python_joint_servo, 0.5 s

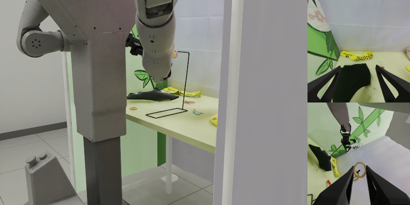R joints 37 -53 31 116 64 24 -49, 211 -102 301, 50 80 34, 14 -46 88, 30. L joints -31 3 3 -125 5 27 1, 442 242 273, 92 -2 -39, 0 -100 4, 89. Camera -518 -1061 338, 59 78 -22, 80 -60 -1
right.servo_j([0.644, -0.924, 0.537, 2.023, 1.123, 0.420, -0.864])
right.gripper.move(0.030)
left.servo_j([-0.543, 0.047, 0.046, -2.188, 0.094, 0.473, 0.017])
left.gripper.move(0.089)

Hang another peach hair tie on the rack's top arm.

right.servo_j([0.606, -0.892, 0.528, 2.004, 1.098, 0.461, -0.810])
left.servo_j([-0.545, 0.049, 0.050, -2.191, 0.096, 0.474, 0.020])
